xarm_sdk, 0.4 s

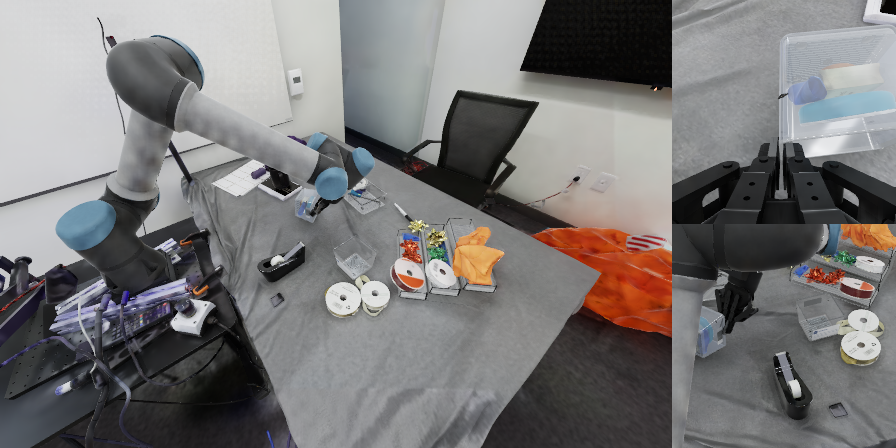R 565 -96 78, -40 49 -77, 82 56 -7, 3. Camera 272 -718 627, 39 63 -67, 82 -57 -6
arm.set_servo_cartesian([565.2, -96.4, 78.0, -174.7, -39.0, 120.9])
arm.set_gripper_position(30)

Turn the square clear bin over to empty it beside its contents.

arm.set_servo_cartesian([549.1, -82.6, 71.5, -183.0, -31.4, 125.8])
arm.set_gripper_position(4)
